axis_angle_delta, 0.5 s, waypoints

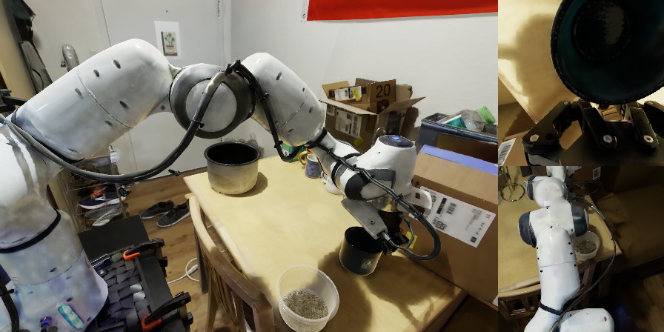R 750 -285 49, 21 -10 -97, 36 93 -2, 41. Camera 123 -473 573, 51 72 -47, 82 -57 3

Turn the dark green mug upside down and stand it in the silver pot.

position: 0.7 -0.2 0.0; rotation: 0.35 -0.94 -0.04 1.8; gripper: 0.1
